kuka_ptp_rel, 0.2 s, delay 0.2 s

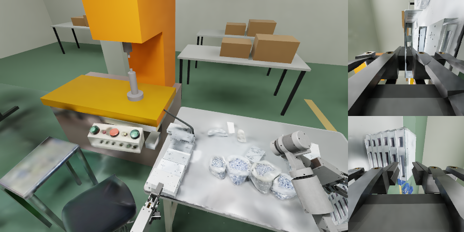R joints 116 -83 -81 -93 -62 125 -17, 428 -668 216, -22 -86 -46, -12 -45 89, 29. L joints 72 92 3 -60 77 84 -35, 492 64 128, 94 -35 1, 2 2 -100, 2. Torso joints 21. Base. Camera 101 0 828, 79 0 -61, 0 -100 0

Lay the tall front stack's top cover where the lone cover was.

R: GRIP(29.8)
L: PTP_REL {A1 -0.02, A2 0.47, A3 0.00, A4 0.58, A5 -0.15, A6 -0.06, A7 -0.34}
L: GRIP(0.0)
